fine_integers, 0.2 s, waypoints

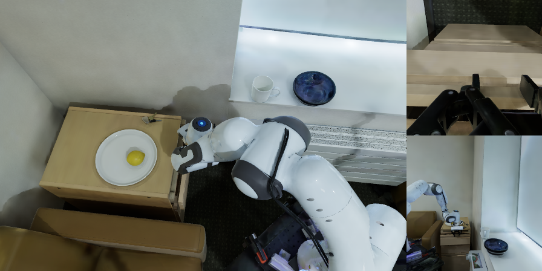R 624 74 125, 11 11 -99, -70 71 0, 50. Camera 205 331 1321, 35 -28 -89, -64 -77 -1
62429,7448,12510,-11395,27661,907,4983

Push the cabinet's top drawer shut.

64804,9329,12711,-11271,27720,975,5037
